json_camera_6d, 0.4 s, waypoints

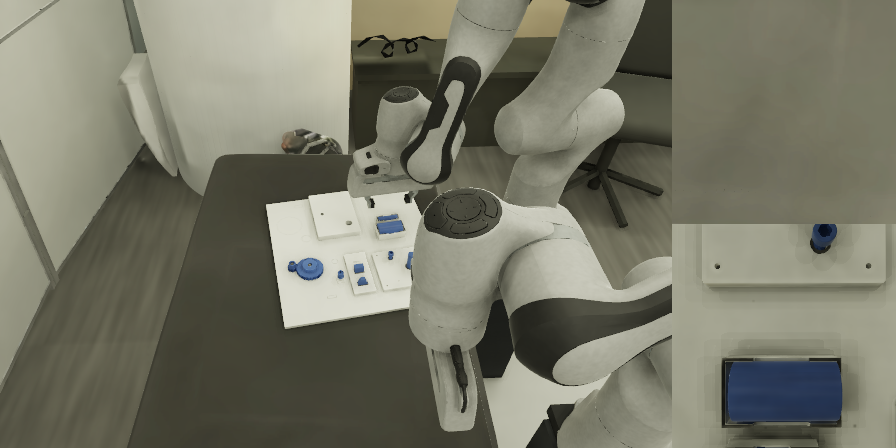R 127 -55 1222, -1 72 70, -98 13 -14, 77. L 135 193 679, 6 72 69, -3 -69 73, 77. Camera 919, 0 -71 -71
{"right": {"position": [0.127, -0.055, 1.222], "rotation": [0.192, 0.687, -0.701, -0.981, 0.129, -0.142], "gripper": 0.077}, "left": {"position": [0.135, 0.193, 0.679], "rotation": [-0.998, 0.061, 0.019, -0.028, -0.687, 0.726], "gripper": 0.077}}

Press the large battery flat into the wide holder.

{"right": {"position": [0.128, -0.038, 1.226], "rotation": [0.191, 0.690, -0.698, -0.982, 0.130, -0.140], "gripper": 0.076}, "left": {"position": [0.135, 0.193, 0.679], "rotation": [-0.998, 0.061, 0.019, -0.028, -0.687, 0.726], "gripper": 0.077}}
